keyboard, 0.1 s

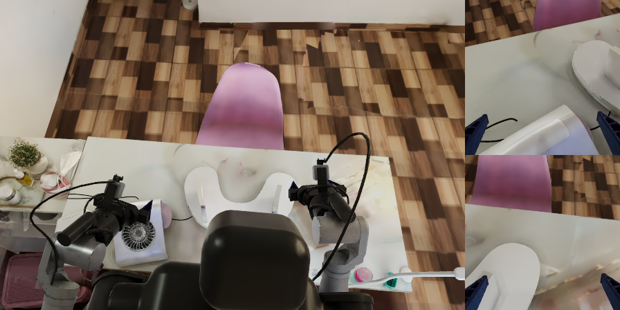R 270 997 463, -5 61 79, 100 -2 9, 103. L -275 992 406, 28 58 77, 94 -1 -34, 103. Camera 1191, 2 87 49, 100 -2 0

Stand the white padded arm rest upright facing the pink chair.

R> d1 r1 k1 j1 L> d7 r1 w1 k1
